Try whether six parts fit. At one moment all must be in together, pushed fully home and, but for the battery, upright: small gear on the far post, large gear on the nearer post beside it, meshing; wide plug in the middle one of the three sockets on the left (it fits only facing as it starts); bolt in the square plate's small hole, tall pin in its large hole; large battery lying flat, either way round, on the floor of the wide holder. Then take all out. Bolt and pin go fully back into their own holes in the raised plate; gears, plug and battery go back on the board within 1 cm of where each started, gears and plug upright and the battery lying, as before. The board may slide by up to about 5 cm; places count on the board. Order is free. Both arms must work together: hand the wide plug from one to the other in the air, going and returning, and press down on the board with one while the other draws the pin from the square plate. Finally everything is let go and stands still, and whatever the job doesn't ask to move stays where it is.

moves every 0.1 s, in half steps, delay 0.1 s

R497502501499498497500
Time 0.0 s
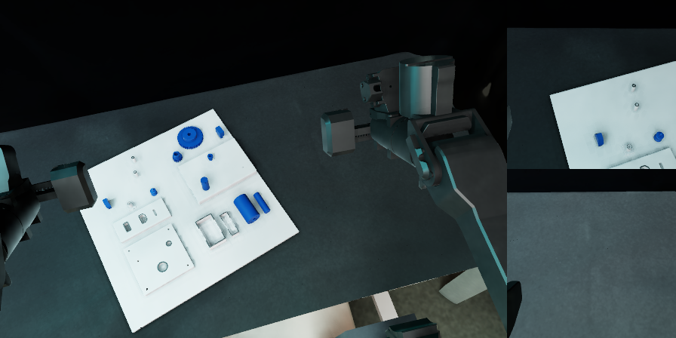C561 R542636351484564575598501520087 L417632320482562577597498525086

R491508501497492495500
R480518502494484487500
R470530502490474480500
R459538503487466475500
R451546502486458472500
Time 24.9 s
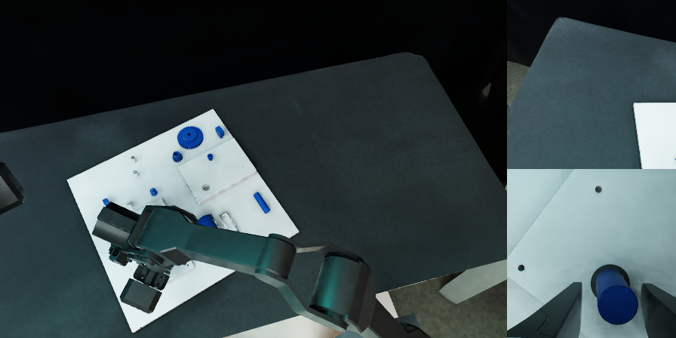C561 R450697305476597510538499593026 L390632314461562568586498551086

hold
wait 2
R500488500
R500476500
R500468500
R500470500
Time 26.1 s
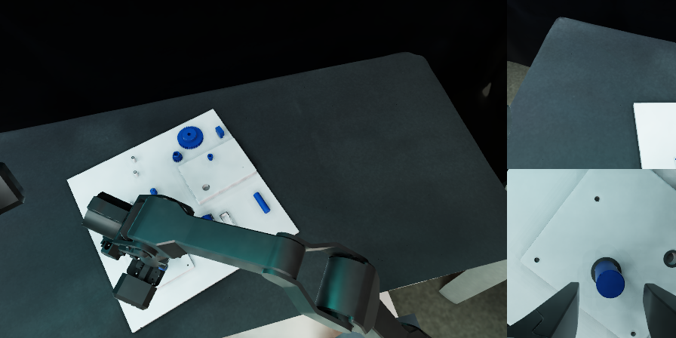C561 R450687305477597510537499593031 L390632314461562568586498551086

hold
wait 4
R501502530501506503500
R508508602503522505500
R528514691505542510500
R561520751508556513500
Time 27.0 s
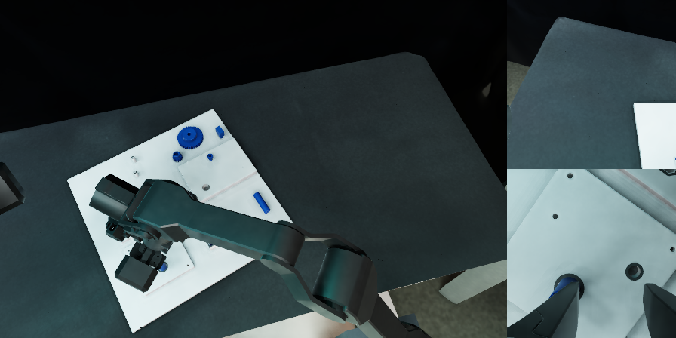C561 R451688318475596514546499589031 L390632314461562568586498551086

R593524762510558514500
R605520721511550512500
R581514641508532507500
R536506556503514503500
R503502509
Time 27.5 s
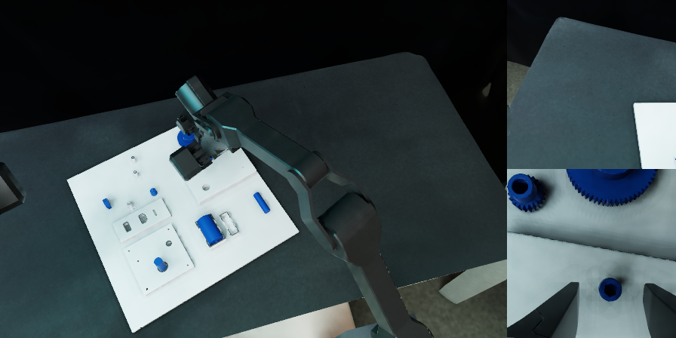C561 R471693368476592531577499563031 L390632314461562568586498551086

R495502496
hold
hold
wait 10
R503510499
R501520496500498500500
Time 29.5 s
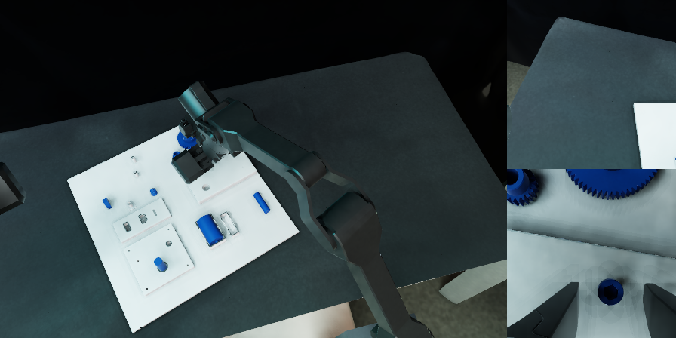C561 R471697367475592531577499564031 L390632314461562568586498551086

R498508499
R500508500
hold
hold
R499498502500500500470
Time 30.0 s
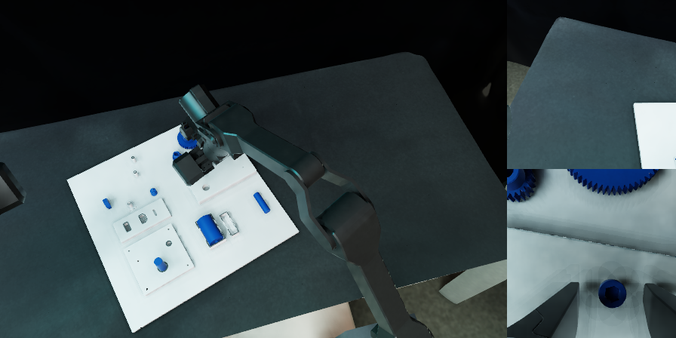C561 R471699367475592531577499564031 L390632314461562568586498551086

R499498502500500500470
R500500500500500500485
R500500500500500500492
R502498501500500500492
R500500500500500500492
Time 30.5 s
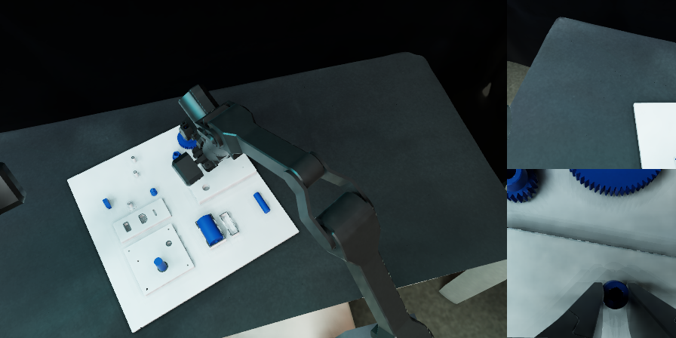C561 R471699367475592530577500564009 L390632314461562568586498551086

R500494500
R499486497
R498480499
R500480500
R500476500
R501472498
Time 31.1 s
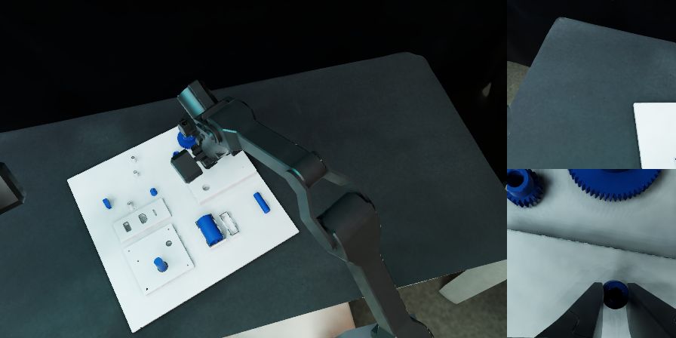C561 R471696367475592530577500564009 L390632314461562568586498551086

R500468500
R500474500
R500486500
R500494500
hold
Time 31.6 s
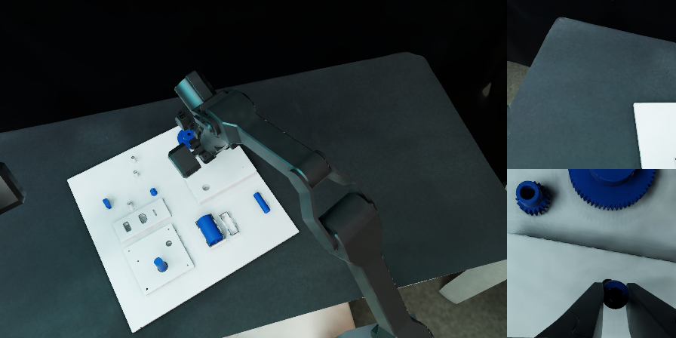C561 R471690367475592530577500564009 L390632314461562568586498551086

hold
R481504470497492497492
R442514398486476487492
R406524310475458475492
R405524261474448466492
R436520271477452467492
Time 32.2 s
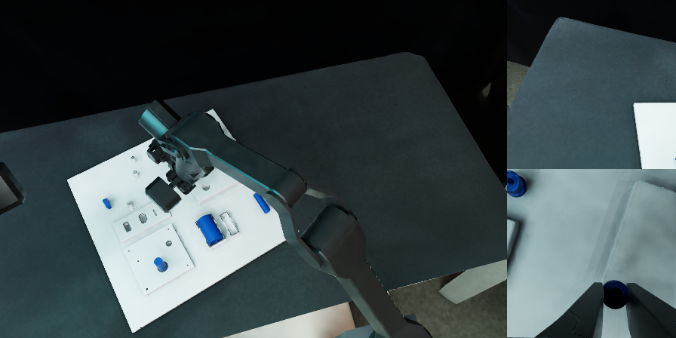C561 R459693342482597516562499578009 L390632314461562568586498551086

R470510346487466477492
R491502438495486490492
R499500489
R501500504
hold
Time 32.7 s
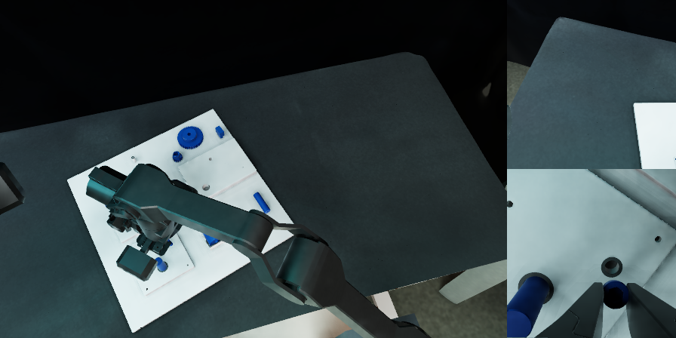C561 R452694316493600505546499589009 L390632314461562568586498551086

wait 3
R497504501
R495508503498500499492
R494510504
R493506502
R497506503
R499506502
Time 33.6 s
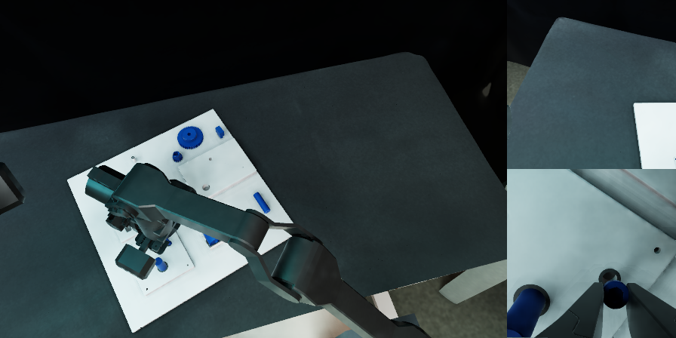C561 R451696317493600504546499589009 L390632314461562568586498551086

R498506499
R498506499
R498506499
R498504499
R497502501
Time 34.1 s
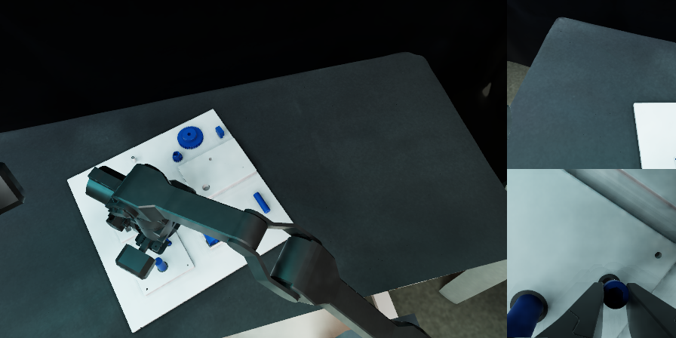C561 R451697317493600504546499589009 L390632314461562568586498551086

R497502501
R497502503
R497502503
R499502502506500513492
R503502499513500525492
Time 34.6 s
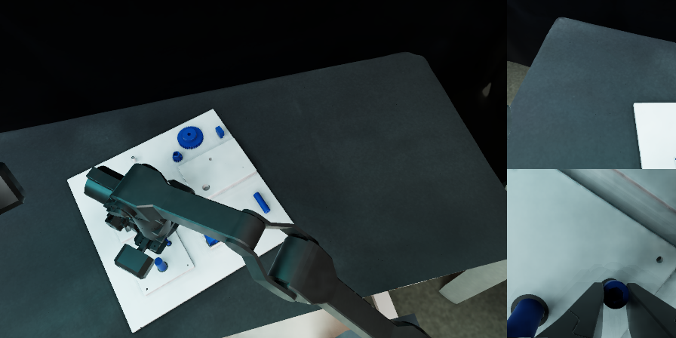C561 R450697317493600505546499589009 L390632314461562568586498551086

R503502497515500530492
R505504497513500525492
R505504497513500523492
R505502497513500525492
R504500499508500515492
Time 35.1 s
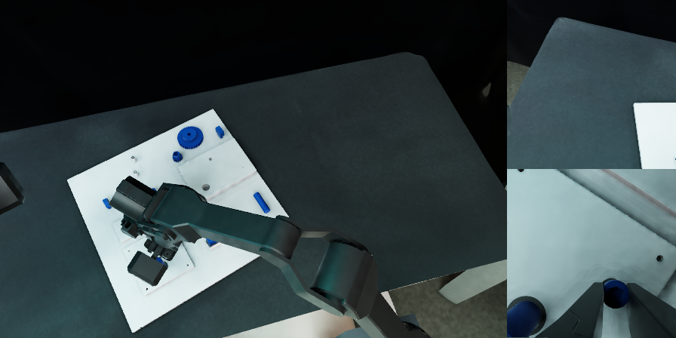C561 R451698317470594516546499589009 L390632314461562568586498551086

hold
hold
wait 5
R500502500
R500506500
R500508500
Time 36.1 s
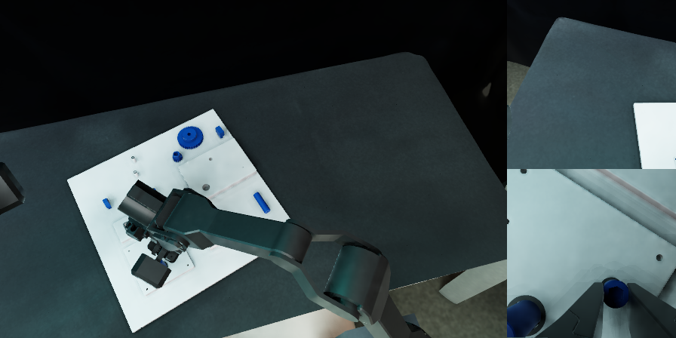C561 R451698317466592518546499589009 L390632314461562568586498551086

R500510500
R500508500
R501504498
R500500500
R501498503
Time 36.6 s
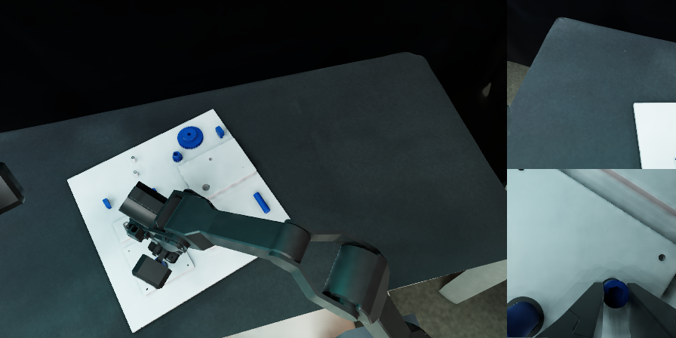C561 R451699317466592518546499589009 L390632314461562568586498551086

R499498502500500500514
R499500502500500500513
R500500500500500500512
hold
hold
hold
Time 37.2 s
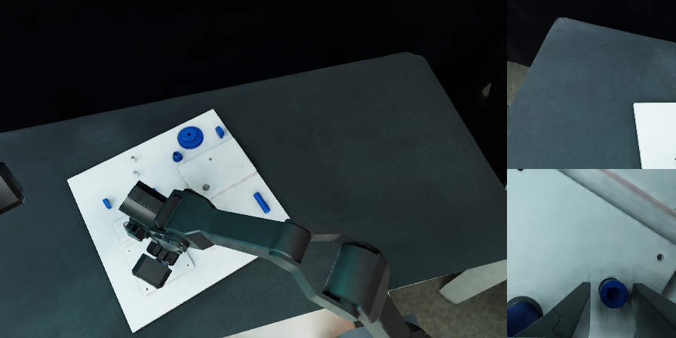C561 R451699317466592518546499589020 L390632314461562568586498551086

hold
R500490500
R500478500
R500472500500500500510
R500468500499500502510
R502472501500500500505
R500486500
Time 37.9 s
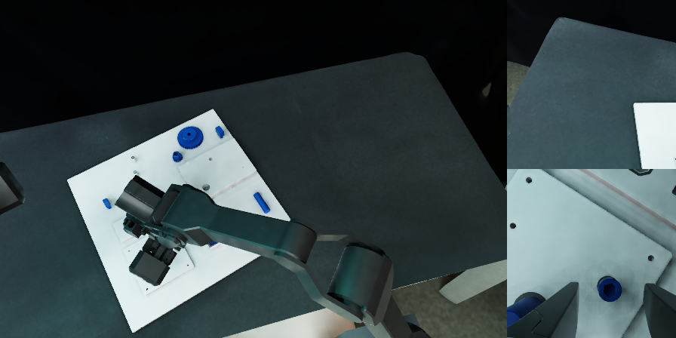C561 R451694317466592518546499589031 L390632314461562568586498551086

R498494499
hold
hold
R500502506499502502500
R499504527502506507500
R500508557507512511500
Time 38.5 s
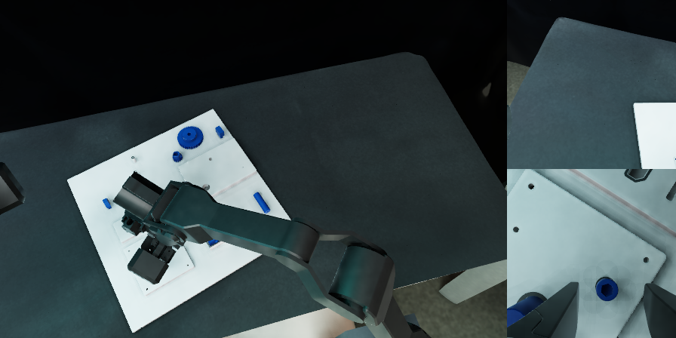C561 R451692318466592519547500588031 L390632314461562568586498551086

R501508585511518516500
R508508606514524520500
R518508622518528523500
R529506632520530523500
R542502639521530524500
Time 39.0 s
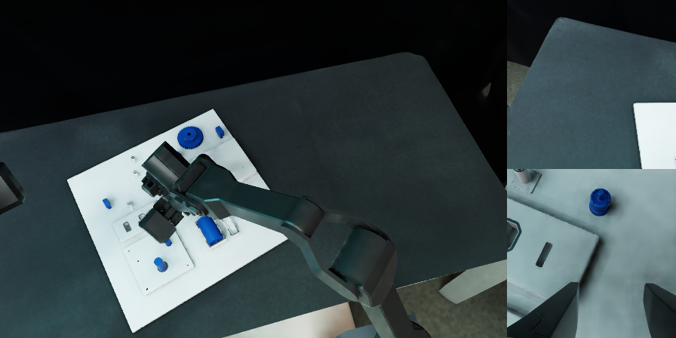C561 R454695342457583536562499578031 L390632314461562568586498551086

R553498638521530524500
R562494629521530524500
R569492616523530520500
R566490598521526518500
R560494577516522514500
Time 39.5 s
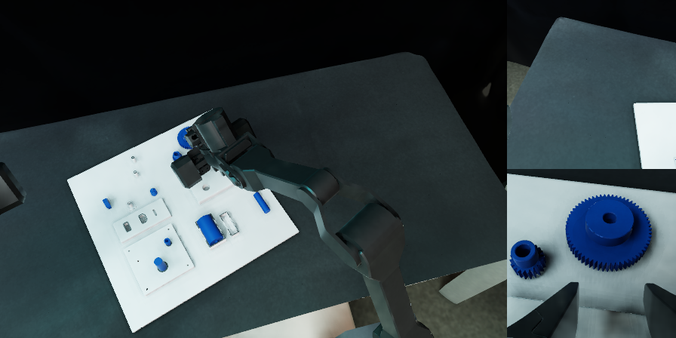C561 R468694374455564562580499559031 L390632314461562568586498551086

R550494557513516511500
R531496534509510505500
R511498512
hold
hold
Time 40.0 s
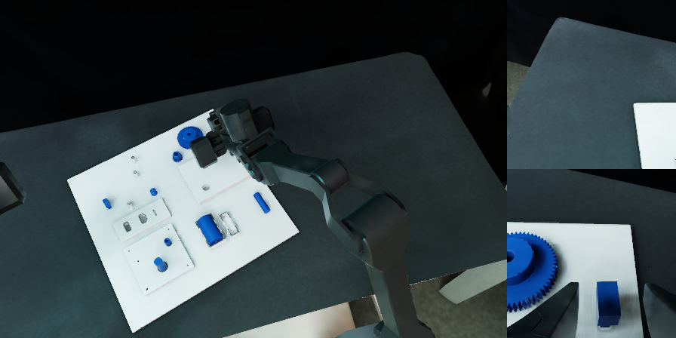C561 R476693384458556572586499551031 L390632314461562568586498551086

hold
hold
R502508501499496502500 L499500502500498500460
R502516501499494502500 L500498500500498500460
R502522501500492500500 L500500500500500500460
R502522501500492500500 L500498500502500501478
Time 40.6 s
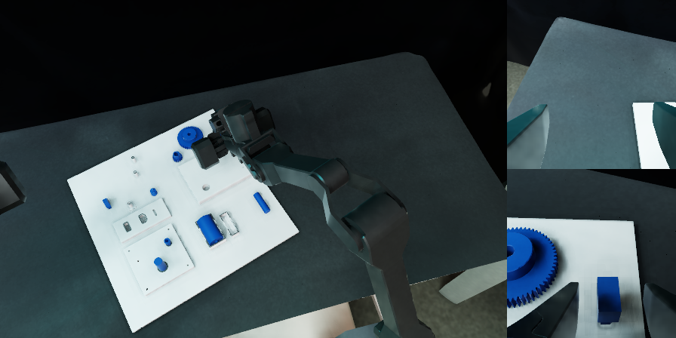C561 R477694384456556570585500553031 L390632314461562568586498551039

R500518500
R500516500
R500516500
R496516499
R498512499
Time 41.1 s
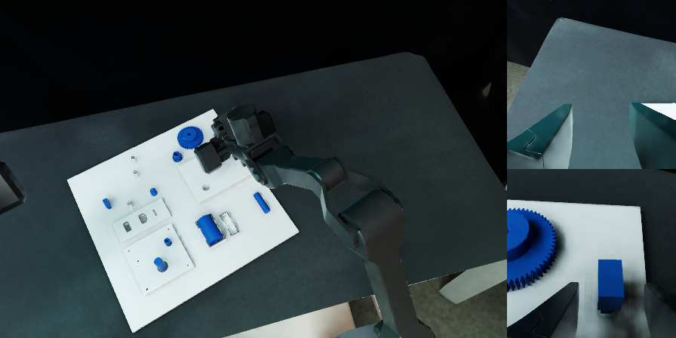C561 R477699384454556569583500556031 L390632314460562568586498552027

R499506502
R502506501
hold
R500502500500500500469
R500498500500500500469
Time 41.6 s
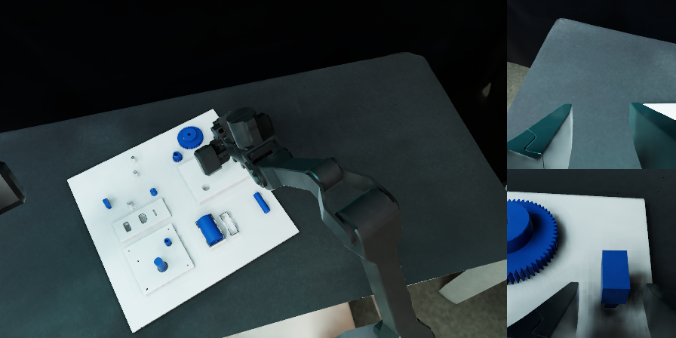C561 R476700384453556569583500556024 L390632314460561568586498552027

R500498500500500500485
R500502500500500500492
R499500502500500500492
R500498500500500500492
R500496500
R500490500
R500488500
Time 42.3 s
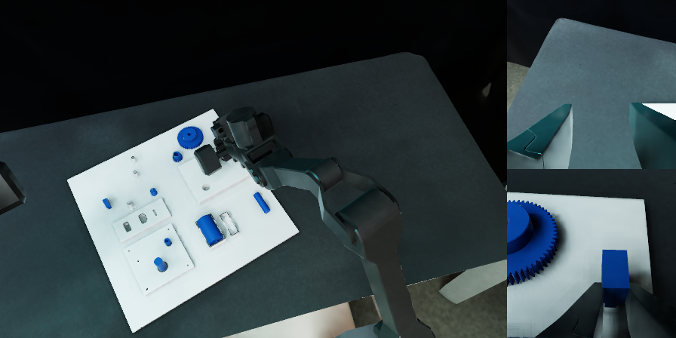C561 R476700384454556569583500556009 L390632314460561568586498552027

R498492499
R498492499
R500490500
R500490500
R498490499
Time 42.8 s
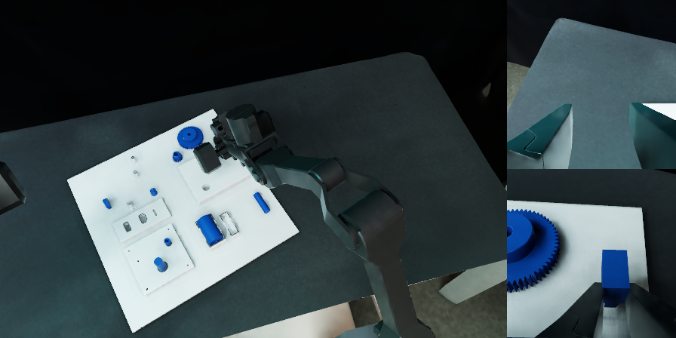C561 R476698384454556569583500556009 L390632314460561568586498552027

R500492500
R500490500
R500490500
R499488502
R500490500
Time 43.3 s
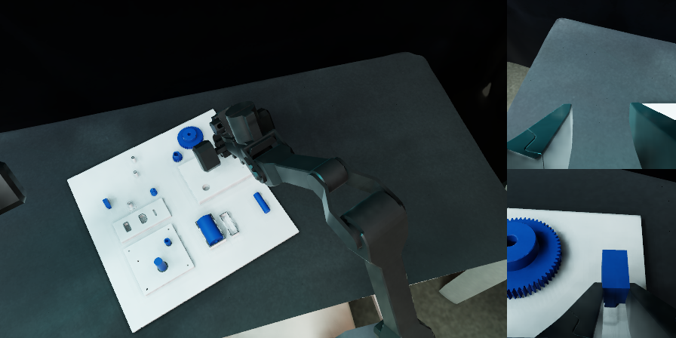C561 R476695384454556569583500556009 L390632314460561568586498552027

R500490500
R500494500
hold
hold
hold
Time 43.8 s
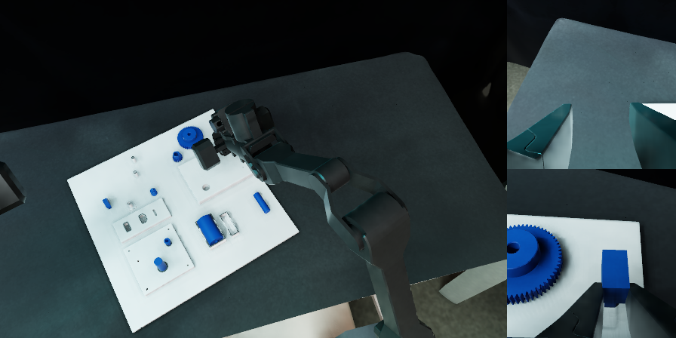C561 R476694384454556569583500556009 L390632314460561568586498552027

hold
R496496486
R483486450500494500492
R468476401498488499492
R465472359498484499492
R474472333500482500492
R490480324501480498492
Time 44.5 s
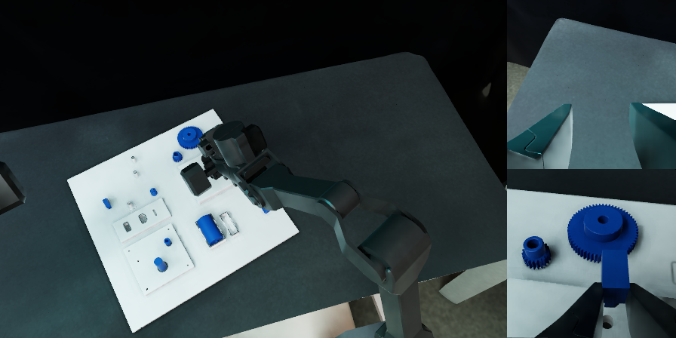C561 R470688363448556565578500562009 L390632314460561568586498552027

R507486329501480498492
R518496352500482500492
R521502387500486500492
R517502432500492500492
R509502473
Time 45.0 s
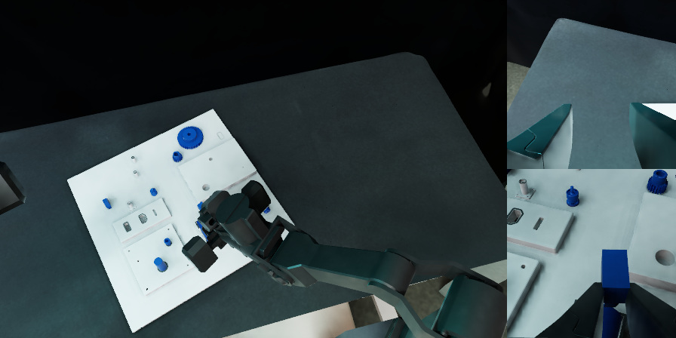C561 R472685327439556557568500573009 L390632314460561568586498552027

R502500494
hold
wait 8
L503504503499500497500
L518514517497502491500
L535524533494502481500
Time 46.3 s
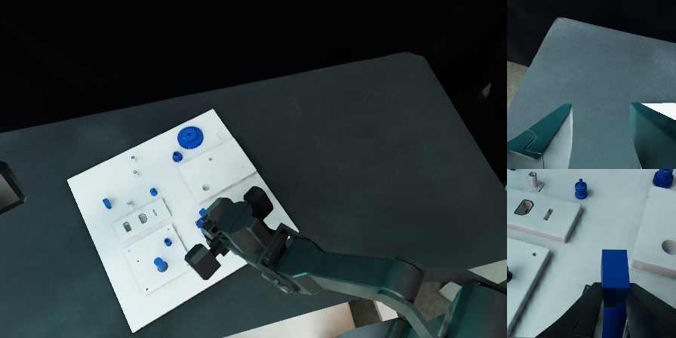C561 R473685325439556556568499574009 L391633315461562568586497551027

L552534545491502472500
L571546553484502465500
L590556558479502461500
L607564557475500460500
L622570552469498460500
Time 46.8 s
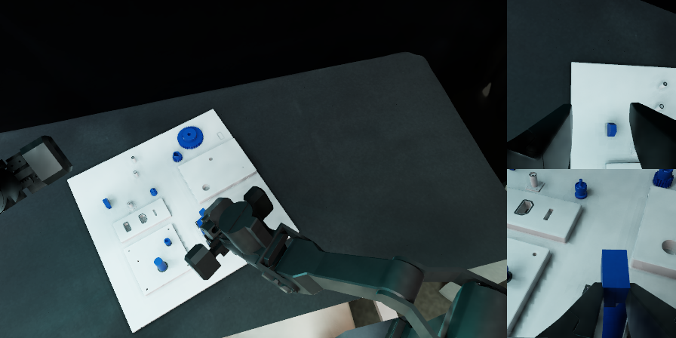C561 R473685325439556556568499574009 L408643327481578559583481552027

L631572542466496463500
L636572529462492468500
L638572515460490474500
L637568502458490482500
L630564491460490488500
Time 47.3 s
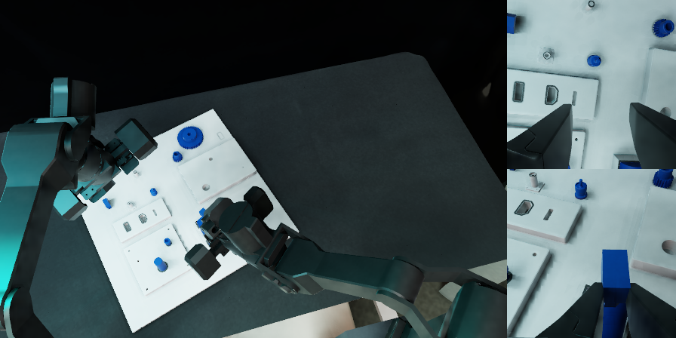C561 R473685325439556556568499574009 L441661335502595531573478564027

L616558482464490494500
L599550476469490498500
L578542476474492502500
L558530479480494502500
L534518486489496502500
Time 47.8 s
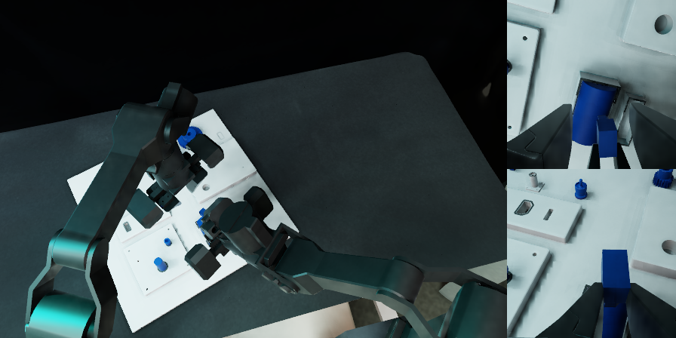C561 R473685325439556556568499574009 L466674331503600503567495574027

L512506496
hold
hold
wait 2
L503506499
L503512497
